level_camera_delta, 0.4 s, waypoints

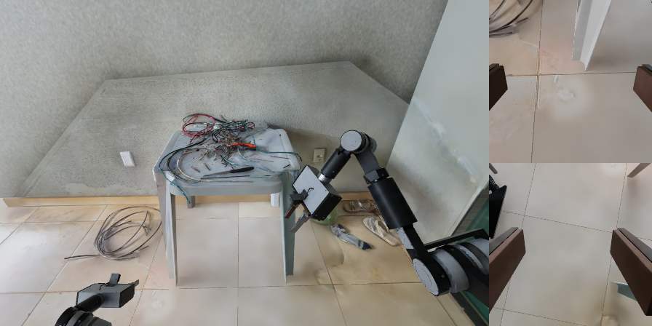R 140 525 508, -46 88 -10, -20 0 98, 51. L -454 848 511, 1 67 74, 100 0 -1, 74. Base. Camera 590, 0 53 85, 100 1 0

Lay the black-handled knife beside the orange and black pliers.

R500500500500500500498 B519507500
